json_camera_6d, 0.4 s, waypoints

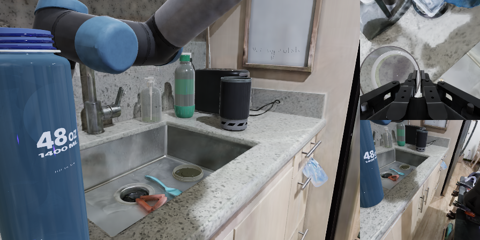R -281 84 456, -30 94 14, -12 -19 97, 6. Camera 410, 0 -97 -26
{"arm": {"position": [-0.281, 0.084, 0.456], "rotation": [-0.945, -0.277, -0.174, -0.125, -0.187, 0.974], "gripper": 0.006}}

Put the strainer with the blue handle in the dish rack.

{"arm": {"position": [-0.281, 0.090, 0.457], "rotation": [-0.945, -0.275, -0.177, -0.129, -0.184, 0.974], "gripper": 0.038}}
